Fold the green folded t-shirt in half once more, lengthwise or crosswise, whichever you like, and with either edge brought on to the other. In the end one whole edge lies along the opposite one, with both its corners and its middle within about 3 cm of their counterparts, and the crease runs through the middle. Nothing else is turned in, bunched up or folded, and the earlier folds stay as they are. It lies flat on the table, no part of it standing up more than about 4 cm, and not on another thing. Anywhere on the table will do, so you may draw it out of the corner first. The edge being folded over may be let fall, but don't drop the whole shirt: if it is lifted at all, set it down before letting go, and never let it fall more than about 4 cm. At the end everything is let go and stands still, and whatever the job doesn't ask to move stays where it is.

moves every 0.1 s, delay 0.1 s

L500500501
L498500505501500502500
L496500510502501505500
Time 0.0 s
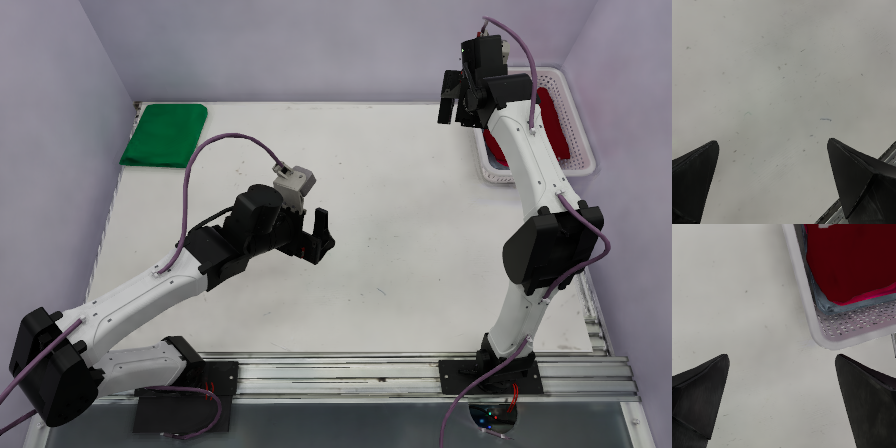C561 R574674411525571566596490475090 L492690351560556558579472446089

L493500517504501508500
L489498525506502511500
L487492533509504513500
L485487540511505515500
L482488544511507517500
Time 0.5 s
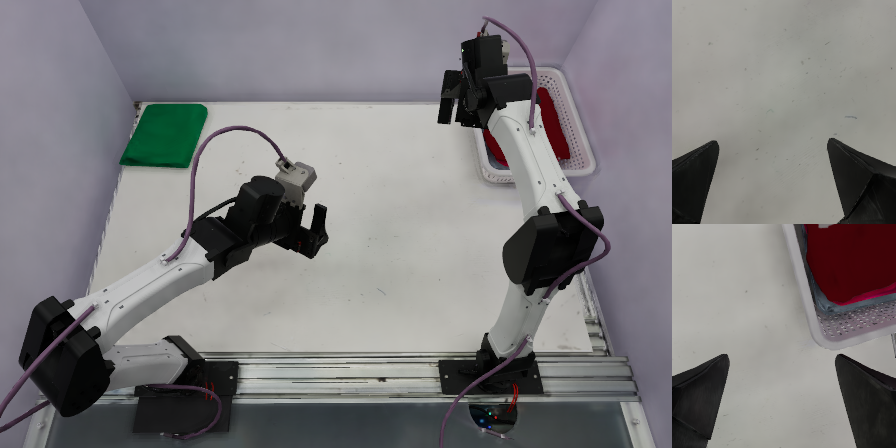C561 R574674411525571566596490475090 L487694359552562559582483445089

L478491546510509520500
L473494549510510522500
L469495550509512524500
L465496551508514526500
L461497553507516527500
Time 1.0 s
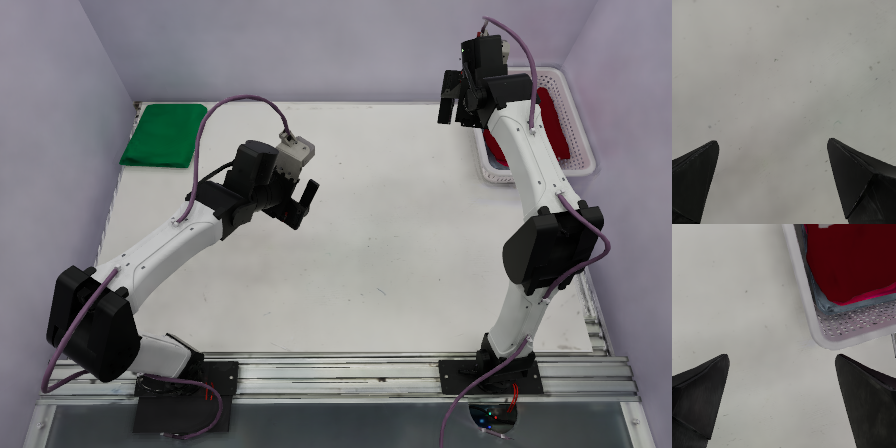C561 R574674411525571566596490475090 L476695377537570561580509440089

L456499553505517527500
L452502553504518527500
L448504551502519527500
L445506549501521526500
L443507547499522525500
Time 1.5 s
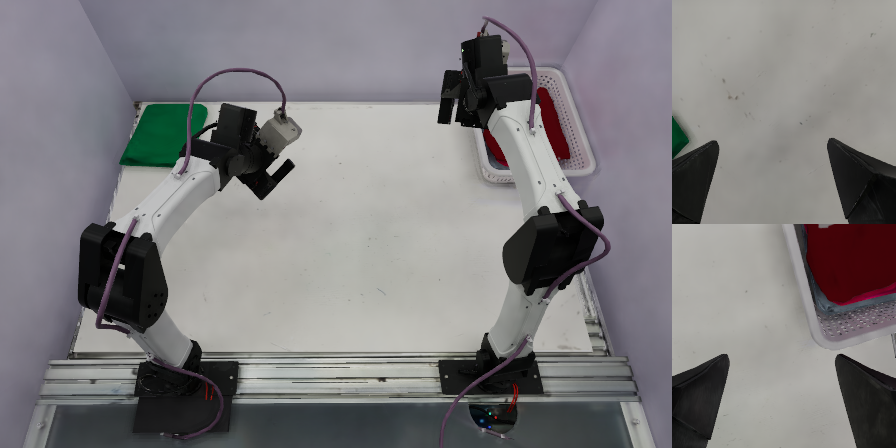C561 R574674411525571566596490475090 L458698396522578558566532432089

L440509544497523524500
L439511540496523523500
L439513535495524521500
L439515530494524520500
L440516526493524518500
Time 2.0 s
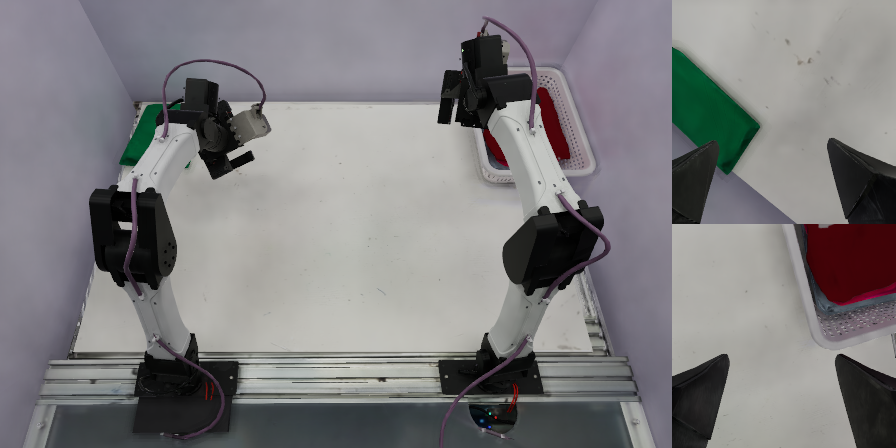C561 R574674411525571566596490475090 L429705413508587549539543419089

L442516523493524516500
L445517519493523513500
L448517514493522511500
L452516511493521509500
L458515508493520507500
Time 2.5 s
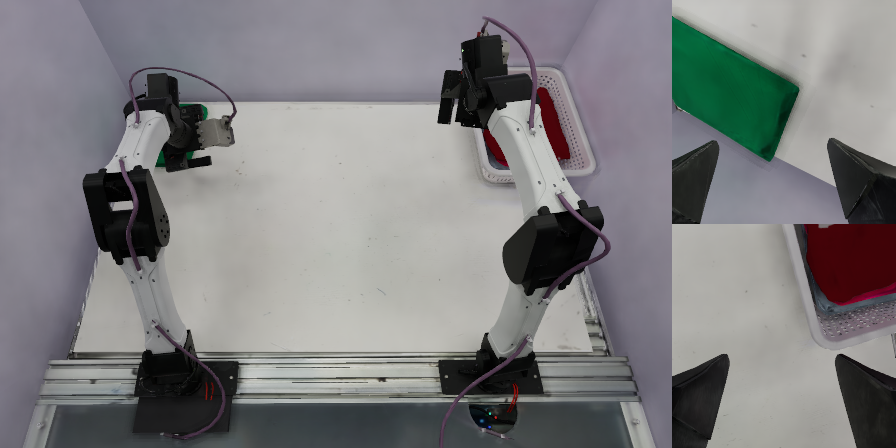C561 R574674411525571566596490475090 L404714420500592540515539409089

L464513506494519506500
L471512504494517504500
L478510502495515503500
L485507502496512501500
L492504500497510500500
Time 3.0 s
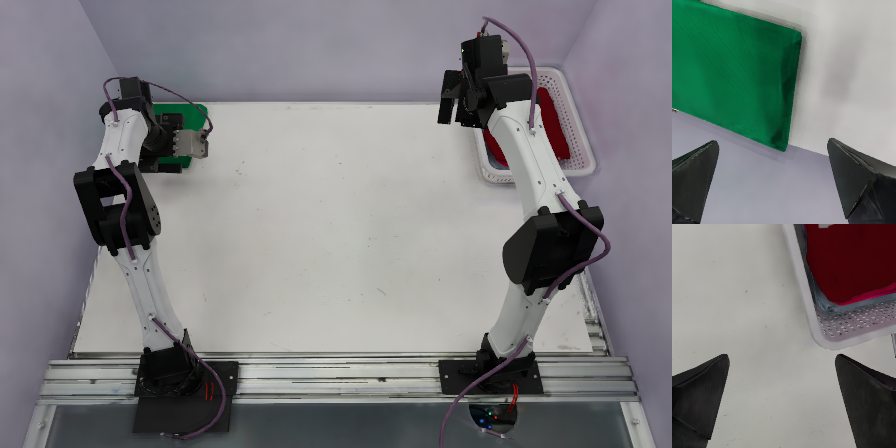C561 R574674411525571566596490475090 L390720421498594533499533406089

L498500500499507498500
L502498501499505498500
L504497502500504497500
L504497501500504497500
L504498501500503497500
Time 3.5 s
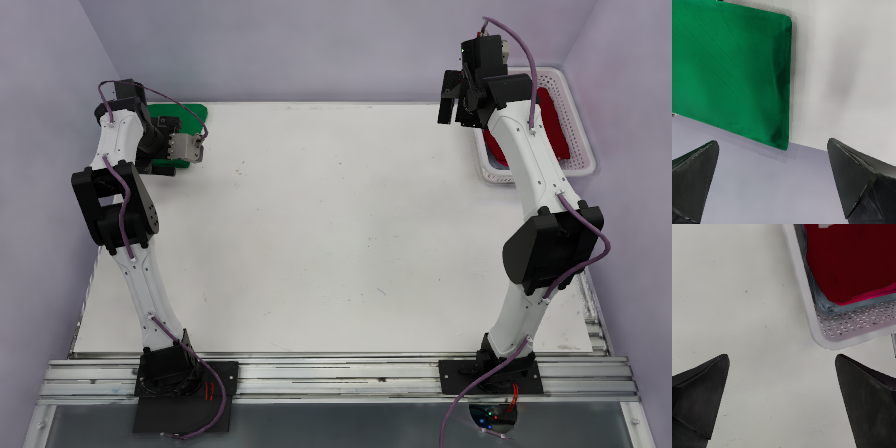C561 R574674411525571566596490475090 L388720421498595532495532405089

L504498501500503497500
L503498501500502497500
L502498501
hold
L501502499
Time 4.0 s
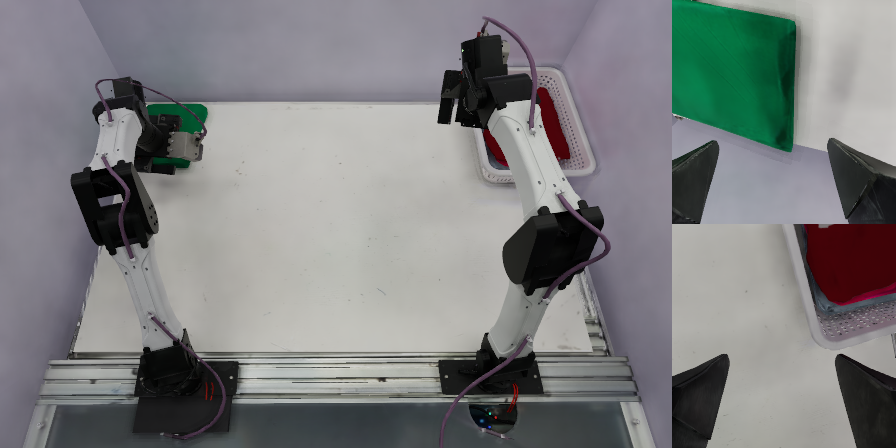C561 R574674411525571566596490475090 L389719422502594533494533406089

L500502499
hold
hold
hold
hold
L494508501498499501478
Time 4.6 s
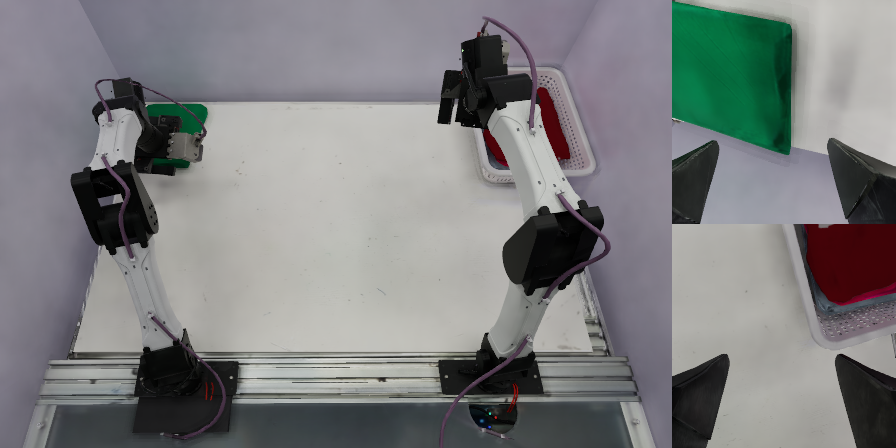C561 R574674411525571566596490475090 L390720421502595532494532405089

L489517502496499501478
L485528502494498501460
L483533499492498501471
L484531496492498502478
L489517496494499502495
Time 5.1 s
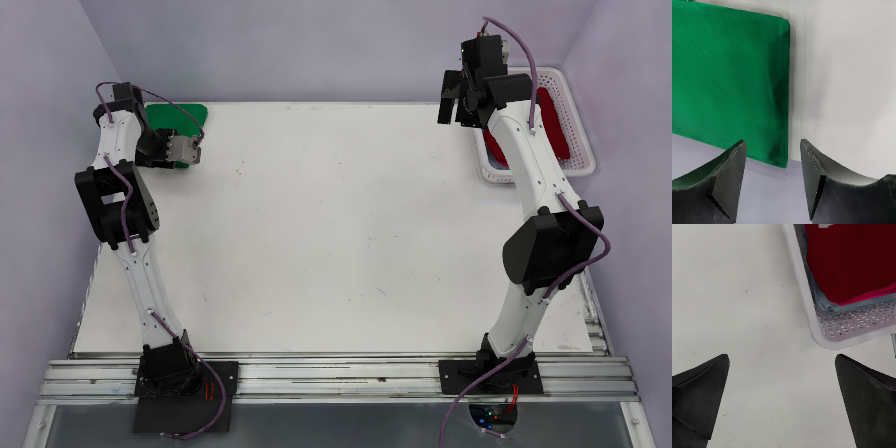C561 R574674411525571566596490475090 L385729423503596527496527404040

L493510496496499503500
L496507498498499503500
L496505498499500503500
L497509498
L497512498
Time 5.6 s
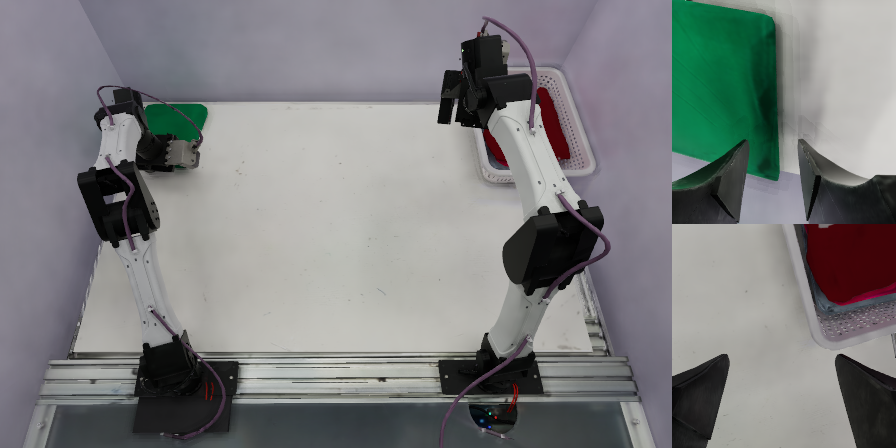C561 R574674411525571566596490475090 L384732422503597525496525403039

L497515498
L497518497
L497519497
L497517497498499502490
L498515496498499502490
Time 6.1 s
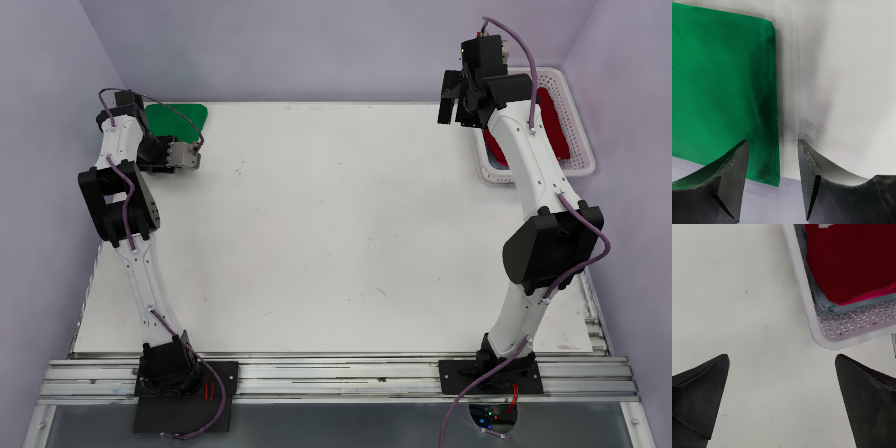C561 R574674411525571566596490475090 L384734423502597526496526403037

L498514495498499502483
L498514495498499502490
L498515494498499502485
L499515493497499501491
L499515492497499501480
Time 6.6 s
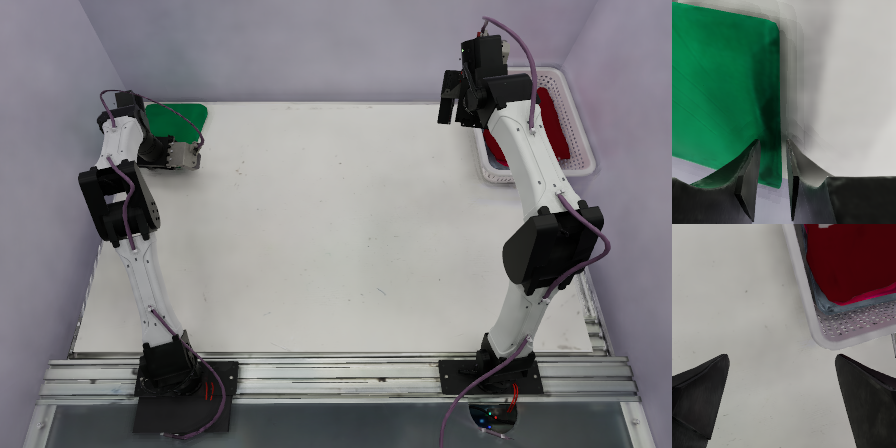C561 R574674411525571566596490475090 L383734424501596527496527404015

L501516491496499500485
L501516490496499500489
L501516490495499500491
L501516490495499500491
L502515490495499500491
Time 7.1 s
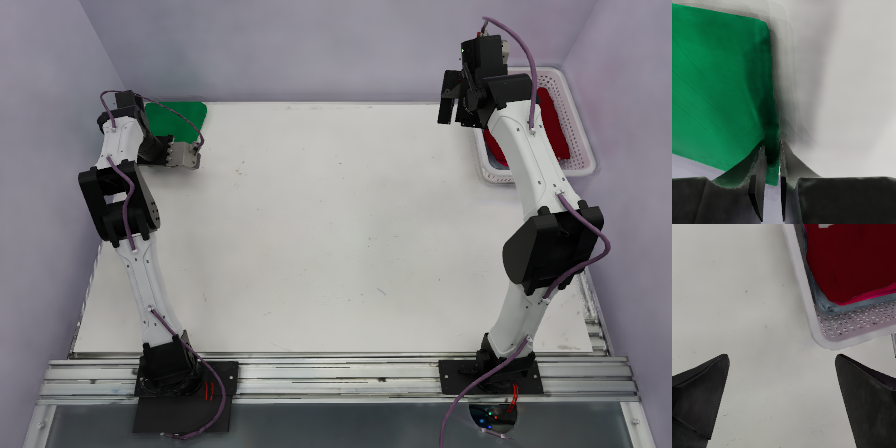C561 R574674411525571566596490475090 L383734425501596528495528404010

L502515490495499500491
L501514490495500500491
L502514490495500500491
L502514490495500500491
L502514490495499500491
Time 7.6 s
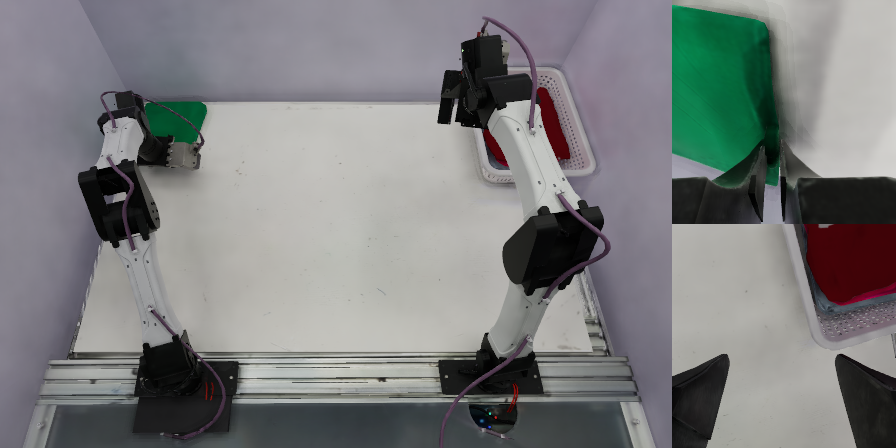C561 R574674411525571566596490475090 L383734425500596529495529404009

L502514490494499500491
L502514489494499500491
L502514490494500500491
L502514490494500500491
L502514489494500500491
L502514489494499499491
L502514489494499499491
L502514489494499499491
L508513477489498499491
L514512465484496499491
L521511453479494499491
L525510440473492499491
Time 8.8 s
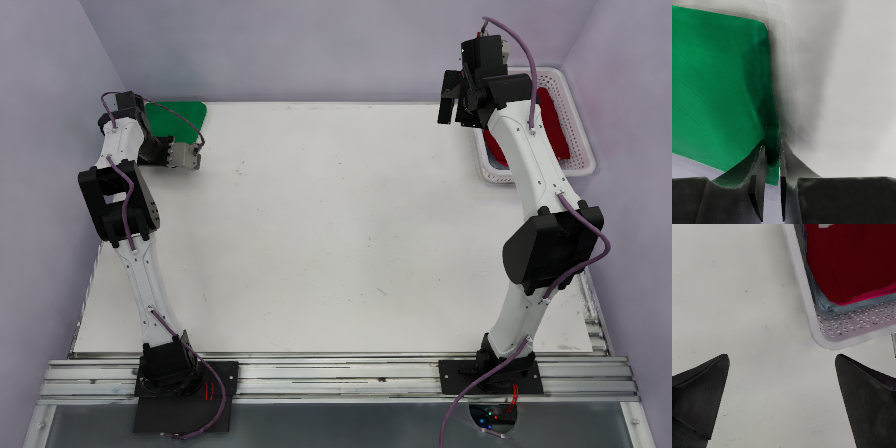C561 R574674411525571566596490475090 L383734424499596528496528404009

L527510434471491498491
L531509427468491497491
L534509422466491496491
L529509431469493495491
L527508434471493495492
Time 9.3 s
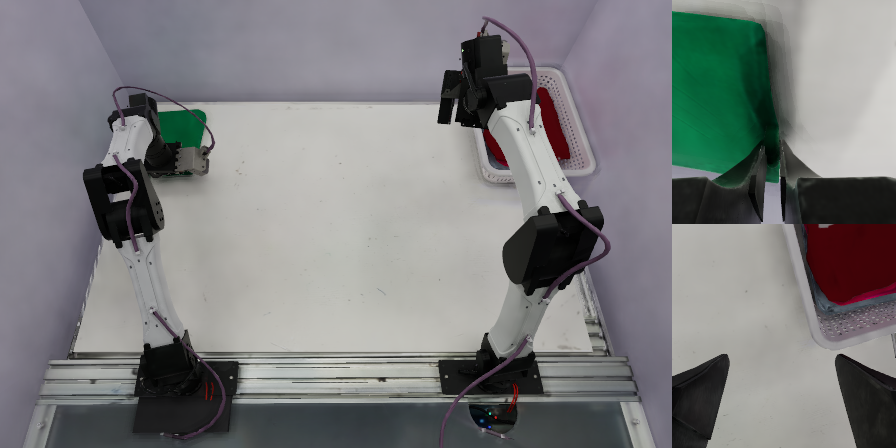C561 R574674411525571565596490475090 L390734413496599511504512401009

L528502433470493495492
L531496428468492495492
L528478435473494495492
L523461447481496495492
L516439463496497497492
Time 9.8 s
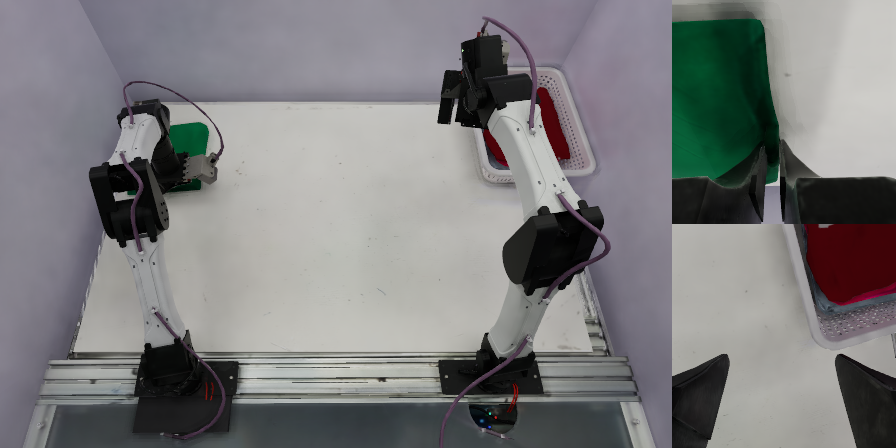C561 R574674411525571565596490475090 L396733399499599488509489401009

L509418481511498499492
L507423492515498500492
L505422500519499501492
L505433501519499501492
L504455499513499500492
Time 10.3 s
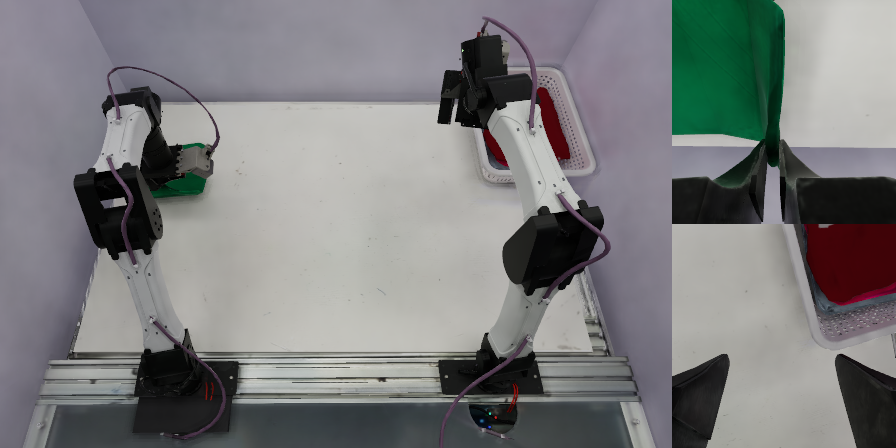C561 R574674411525571565596490475090 L398715394499600497510497401009

L504465502511499500492
L504471506509499500492
L504477505508500500492
L503477505507499500492
L503477504507499500492
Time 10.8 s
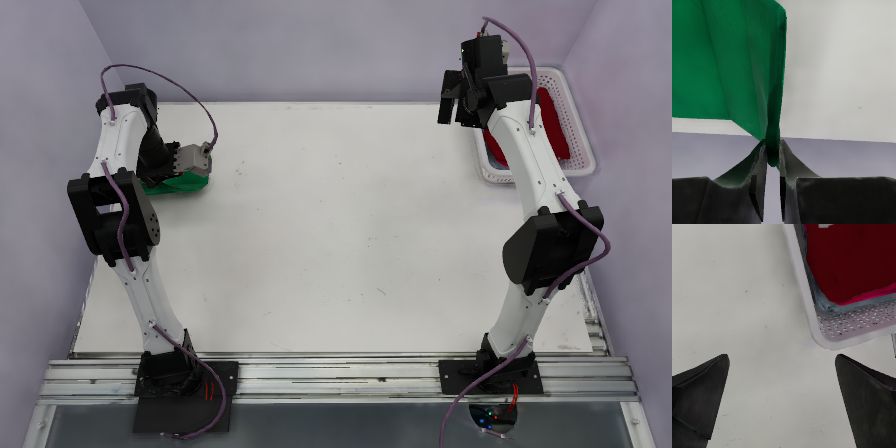C561 R574674411525571565596490475090 L398711393499600501510501401009

L503477504507499500492
L502479504506500500492
L500486504504500500492
L499494503
L499500503
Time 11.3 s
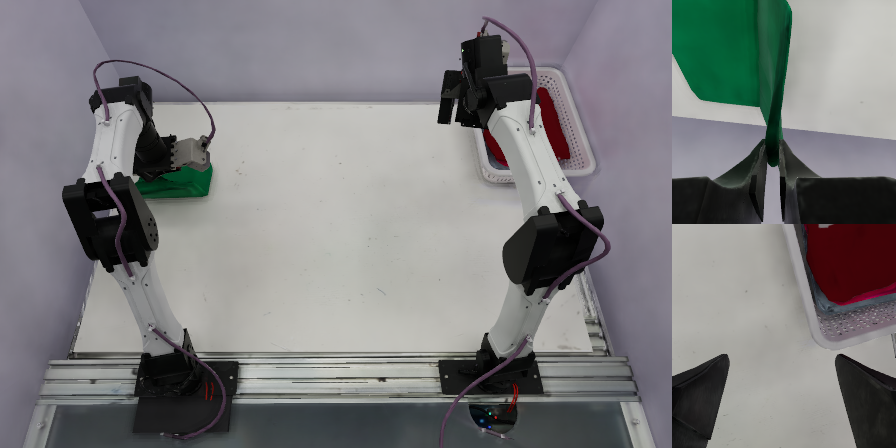C561 R574674411525571565596490475090 L399705394498600507511508401009

L500503501
L500504501
L500505500
L499505500
L499505500
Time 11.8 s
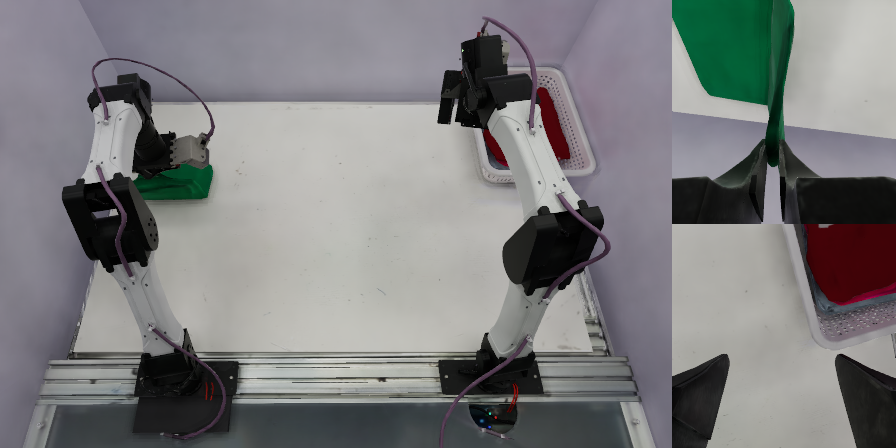C561 R574674411525571565596490475090 L399704394498600509511509401009

L499506499
L500506499
L500506499
L500505499
L500503499
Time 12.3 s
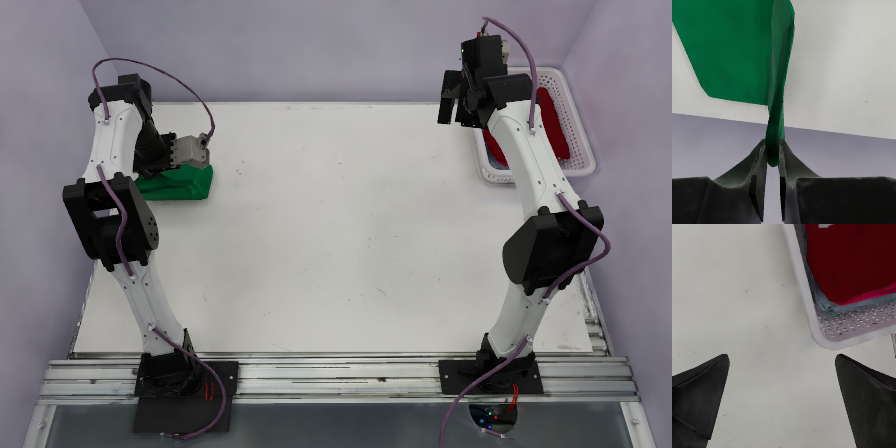C561 R574674411525571565596490475090 L399705394499600508511508401009

hold
hold
hold
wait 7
L500503514501501500492
L501504529501503500492
